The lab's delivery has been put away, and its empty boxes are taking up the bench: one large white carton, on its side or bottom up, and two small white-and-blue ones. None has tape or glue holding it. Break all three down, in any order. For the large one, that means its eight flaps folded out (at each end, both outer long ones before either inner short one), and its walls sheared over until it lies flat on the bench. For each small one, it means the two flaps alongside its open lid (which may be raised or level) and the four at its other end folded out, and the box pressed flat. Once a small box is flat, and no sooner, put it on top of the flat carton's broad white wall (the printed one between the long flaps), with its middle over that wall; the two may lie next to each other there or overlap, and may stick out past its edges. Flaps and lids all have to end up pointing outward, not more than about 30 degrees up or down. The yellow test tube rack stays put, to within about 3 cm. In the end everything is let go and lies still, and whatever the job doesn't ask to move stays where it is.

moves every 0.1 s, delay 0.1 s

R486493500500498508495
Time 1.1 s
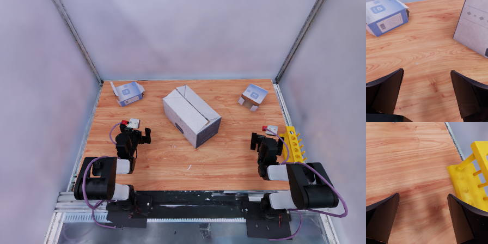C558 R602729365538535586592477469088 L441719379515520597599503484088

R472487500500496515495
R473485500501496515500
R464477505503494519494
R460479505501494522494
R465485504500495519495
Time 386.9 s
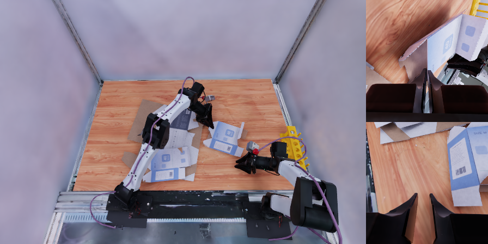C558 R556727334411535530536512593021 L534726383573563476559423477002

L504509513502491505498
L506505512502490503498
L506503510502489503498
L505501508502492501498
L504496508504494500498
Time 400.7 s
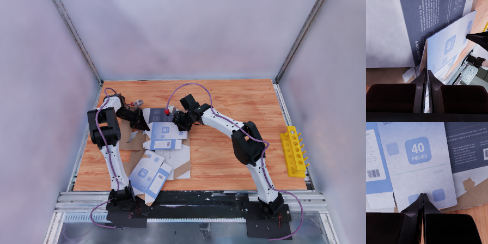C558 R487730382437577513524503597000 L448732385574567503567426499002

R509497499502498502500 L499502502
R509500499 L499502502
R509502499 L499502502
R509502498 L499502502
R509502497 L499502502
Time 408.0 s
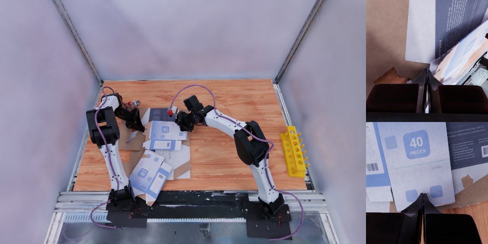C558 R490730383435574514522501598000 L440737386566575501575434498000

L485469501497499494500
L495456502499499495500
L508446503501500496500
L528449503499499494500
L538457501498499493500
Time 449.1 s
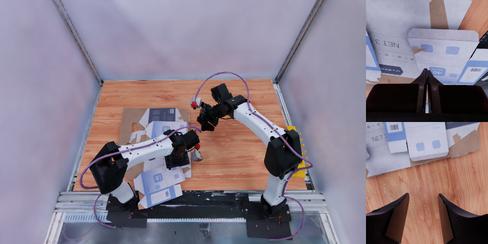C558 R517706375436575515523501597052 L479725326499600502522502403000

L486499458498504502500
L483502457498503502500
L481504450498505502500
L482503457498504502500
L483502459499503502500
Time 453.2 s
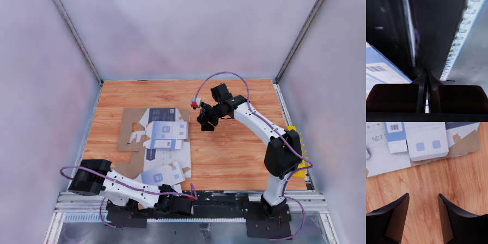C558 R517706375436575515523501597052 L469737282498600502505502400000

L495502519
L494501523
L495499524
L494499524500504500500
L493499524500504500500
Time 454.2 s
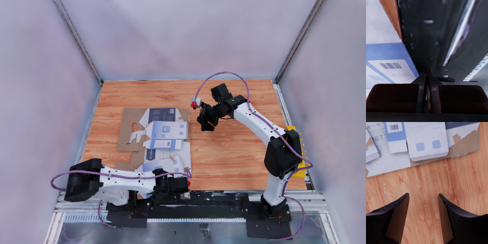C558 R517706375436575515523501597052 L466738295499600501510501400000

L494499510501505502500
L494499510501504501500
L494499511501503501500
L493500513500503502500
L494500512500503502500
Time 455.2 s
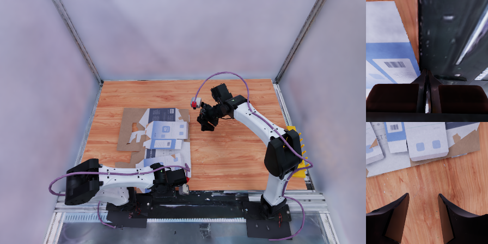C558 R517706375436575515523501597052 L465738300500600501507501400000

L496500502
L496500502
L497500501
L497500500
L498500500
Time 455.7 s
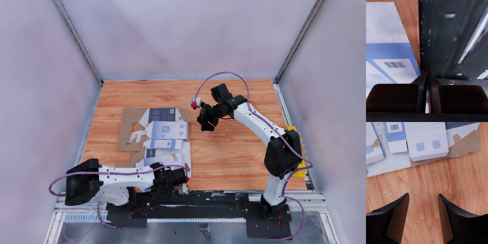C558 R517706375436575515523501597052 L464738301499600501505501400000

hold
hold
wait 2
L499499506
L497499512
L496499517
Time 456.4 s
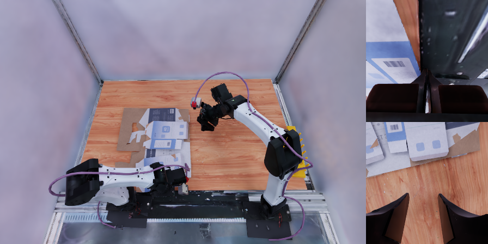C558 R517706375436575515523501597052 L463738301498600500506501400000

L496498519
L499498513
L501498508501503500500
L503495501501503499500
L504492497
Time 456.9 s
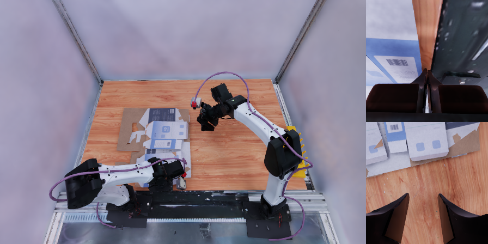C558 R517706375436575515523501597052 L461738306497600500507500400000

L504477496
L506462497
L504459507502492497500
L502464516502483497500
L494475520501476499500
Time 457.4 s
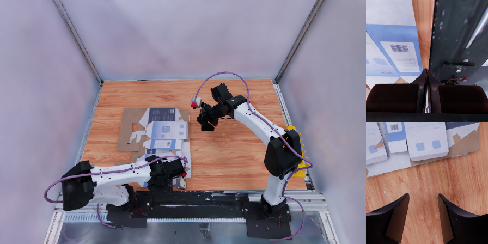C558 R517706375436575515523501597052 L462730306498600500507500400000

L490479523500472500500
L493479524501472499500
L496478526502472499500
L494482527502473499500
L492486527502473499500
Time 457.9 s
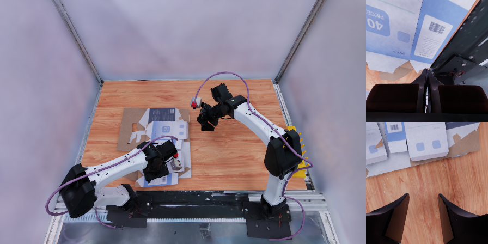C558 R517706375436575515523501597052 L457724314497600499540500408000

L488491529502472499500
L487493530503472499500
L488494532504473498500
L488494534504473498500
L495494528505481498500
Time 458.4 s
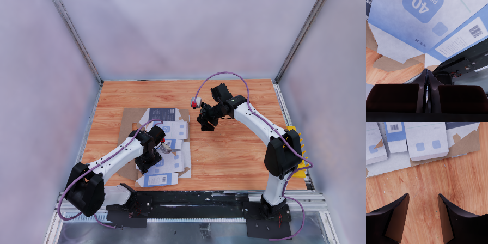C558 R517706375436575515523501597052 L449723322496600495569500428000

L497495528506482498500
L498495527506484498500
L497495529507483498500
L499494526507486498500
L501495525507489498500
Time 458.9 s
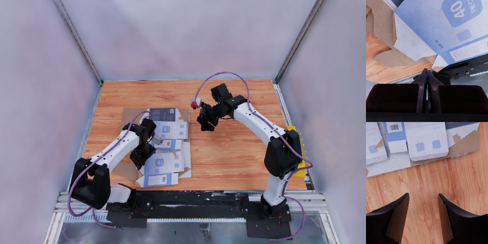C558 R517706375436575515523501597052 L444724328495600493583500445000

L502494523507490498500
L500494524506489498500
L500495524506489498500
L500495524506489498500
L500495523507490498500
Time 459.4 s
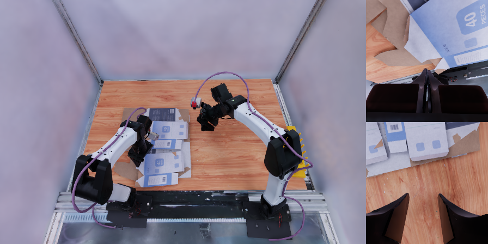C558 R517706375436575515523501597052 L442724331496600493589501454000

L501494522507491498500
L503494520507493498500
L504494518507495499500
L505495517506496499500
L505494516506497499500
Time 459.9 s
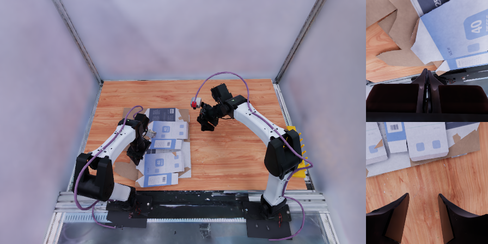C558 R517706375436575515523501597052 L441724333496600494592501460000

L505494516506497498500
L504495514506498498500
L503497509504499499500
L501499504
hold
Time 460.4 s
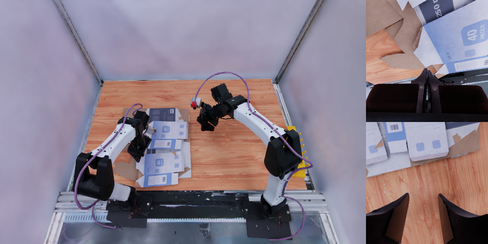C558 R517706375436575515523501597052 L442723337497600498592502462000

hold
hold
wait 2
L502502499500493500514
L504504499500486500513
L506506498500480500526
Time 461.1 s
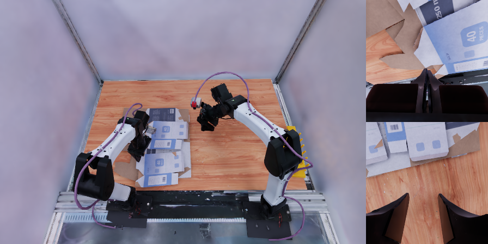C558 R517706375436575515523501597052 L443723337497600499593502464006

L506508497500476500514
L506509496499475500523
L506511495499474500514
L506513492498473500523
L506515491497473500515
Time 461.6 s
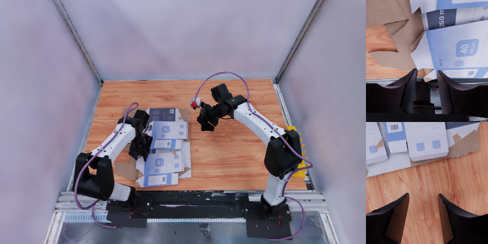C558 R517706375436575515523501597052 L445723339498600502599502490040

L503521490496480500510
L501524490496487500500
L499527491496493501500
L499523491497496501500
L499520493497498500500
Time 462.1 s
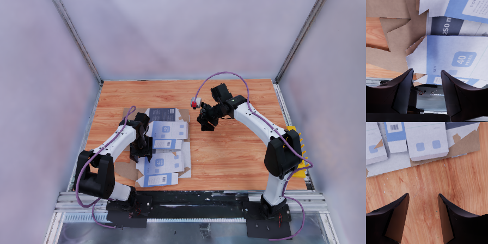C558 R517706375436575515523501597052 L446728338498600501600502509052

L499518493
L499518492
L498516490497499500500
L498516490497499501500
L498516490497500501500
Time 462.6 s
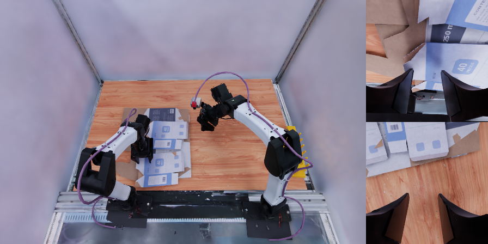C558 R517706375436575515523501597052 L447732339498600502599502510052

L498515490497500501500
L498514489496500500500
L498511489496500500500
L498510489496500500500
L498509489496500501500
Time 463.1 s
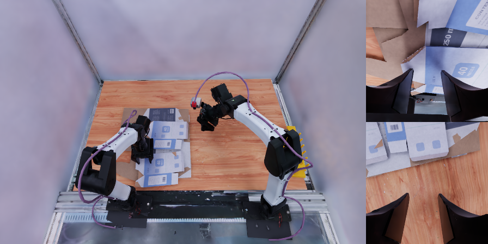C558 R517706375436575515523501597052 L447734339498600502599502510052

L497509488495500501500
L497508489496500501500
L498505492497500500500
L499503494
L499503494
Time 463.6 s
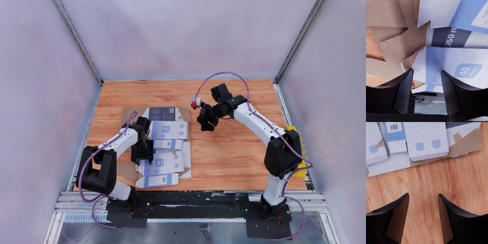C558 R517706375436575515523501597052 L446735338498600500599502511052

L499503494
L499503494
L499503494
L499503494
L499503494
L499503494
L499503494
L499503494
L499496496
L499488497
L499481498
L500475501
L493455512500501500512
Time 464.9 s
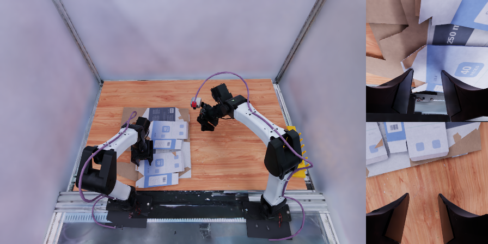C558 R517706375436575515523501597052 L446734337498600498599502511052

L487438521502501500512
L476429528503502500518
L469430527503505501511
L460440523501510501515
L455449523501514502508
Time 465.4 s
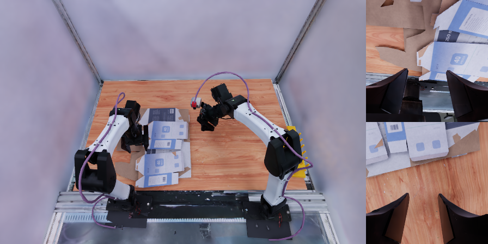C558 R517706375436575515523501597052 L439714348499600505599501514073

L452454526502517501513
L451454528504519501508
L467465519503517501506
L484478508501514500500
L499489498499511499500
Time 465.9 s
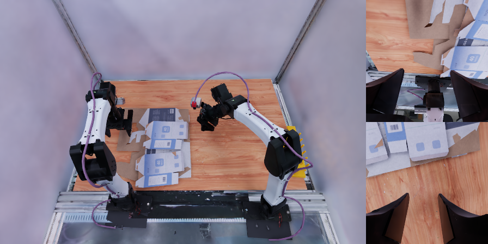C558 R517706375436575515523501597052 L421700360496599510600503505087

L504491496499508499500
L504491500501505499500
L504491501502504499500
L504492502502503499500
L504493502502503499500
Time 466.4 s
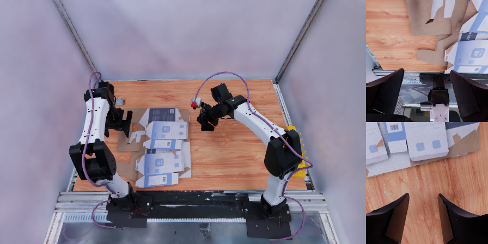C558 R517706375436575515523501597052 L420699358497600507600503499087

L503496502
L502498501
hold
hold
hold
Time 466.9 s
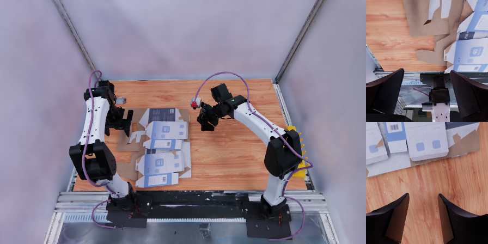C558 R517706375436575515523501597052 L421698358499600508600502496087

L512508501499499500490
L525516502497499500490
L533523503496499500492
L536531503495497501488
L534536504494495501489
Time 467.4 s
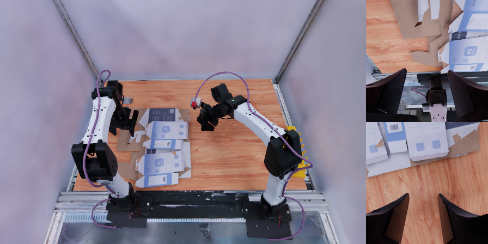C558 R517706375436575515523501597052 L429700359500600508600501492076

L532537505494493502492
L531538506495493502489
L531539506495493503489
L529538505496493503492
L523543505497494503495
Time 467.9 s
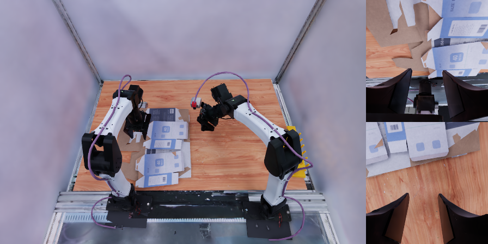C558 R517706375436575515523501597052 L444710360500600501600500491057

L517547504498494503500
L511548503499494503500
L507539504500494502500
L503535504501495502500
L499531504501495502500
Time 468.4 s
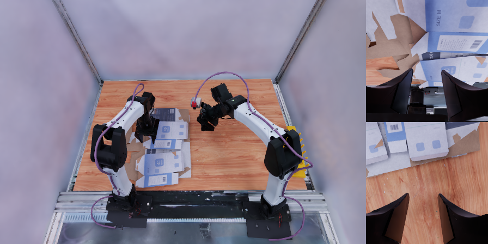C558 R517706375436575515523501597052 L451723361500600498600500493053

L497530502501496503500
L496528500500497503500
L496525499499497503500
L496522498499497503500
L496522498499497503500
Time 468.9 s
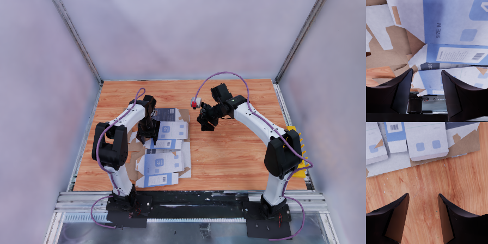C558 R517706375436575515523501597052 L451729362500600500600500494053

L495521496499497503500
L495521496498497503500
L496520496498497503500
L496519496498497503500
L495517495498497503500
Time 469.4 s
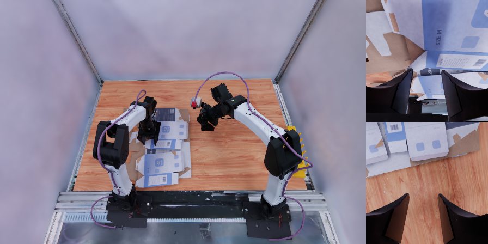C558 R517706375436575515523501597052 L452732363500600500600500494053

L495515494498497503500
L495513494498497503500
L495513494498497503500
L495512494498497503500
L495512494498497503500
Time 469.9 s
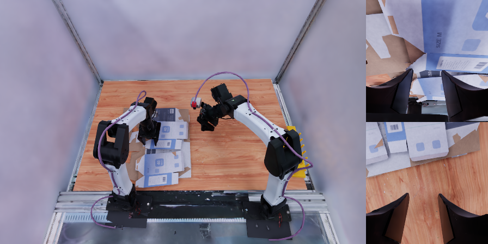C558 R517706375436575515523501597052 L452733363500600500600500494053

L495511494498498503500
L496507497499498502500
L497503500
L497502501
L497502501
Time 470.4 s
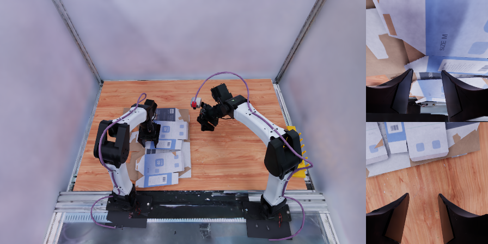C558 R517706375436575515523501597052 L451736361499600498600501496053

L498502501
L498501501
L499501501
L498501501
L499501501
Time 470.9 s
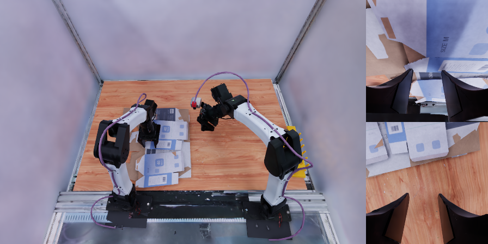C558 R517705375436575515523501597052 L451736361499600498600501497053

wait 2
L499489501
L499477501
L509476512
L520476523
L530478531
L536484528
L534487521497500498500
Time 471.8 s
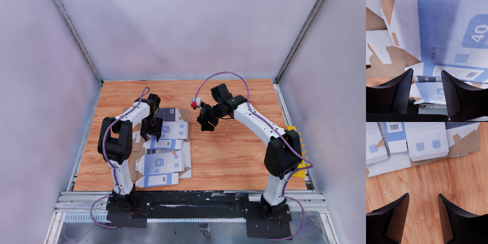C558 R517705375436575515523501597052 L455733370496600502600504497053

L529485517496499498500
L525484513497499498500
L518490506497499498500
L511496498497500498500
L507500495497500497500
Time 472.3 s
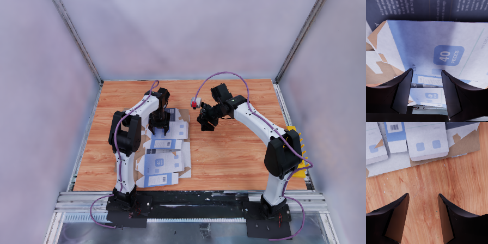C558 R517705375436575515523501597052 L463733378495600502600505497053

L507503494497500497500
L507506493496500497500
L507508493496500497500
L507510493496500497500
L506513493496500497500
L507514493496500497500
L506514493496500497500
L506514493496500497500
L507514493496500498500
